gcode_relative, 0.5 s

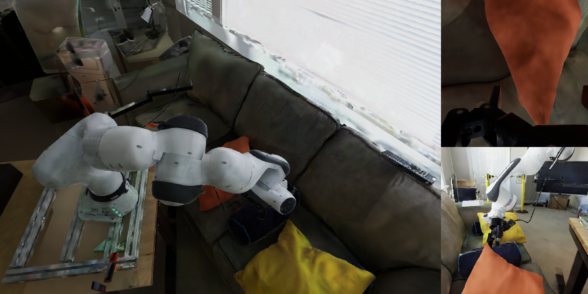R 577 127 420, -17 78 -61, -65 38 66, 88. Camera 363 -429 1353, 6 62 -78, 99 -10 0

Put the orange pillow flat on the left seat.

G91 G1 X0.6 Y0.3 Z0.2 A-0.1 B0.1 C-0.3 S87.8
